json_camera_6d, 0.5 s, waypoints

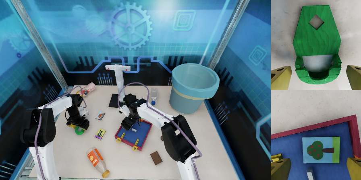R -32 207 828, -23 53 81, 61 -57 55, 74. L -366 251 849, 0 82 57, 97 13 -19, 74. Camera 807, -1 -69 -72
{"right": {"position": [-0.032, 0.207, 0.828], "rotation": [-0.755, -0.626, 0.196, 0.613, -0.568, 0.549], "gripper": 0.074}, "left": {"position": [-0.366, 0.251, 0.849], "rotation": [0.228, -0.552, 0.802, 0.974, 0.131, -0.186], "gripper": 0.074}}

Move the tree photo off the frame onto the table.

{"right": {"position": [-0.035, 0.224, 0.852], "rotation": [-0.758, -0.630, 0.172, 0.606, -0.581, 0.543], "gripper": 0.075}, "left": {"position": [-0.366, 0.250, 0.850], "rotation": [0.227, -0.563, 0.795, 0.974, 0.134, -0.184], "gripper": 0.074}}
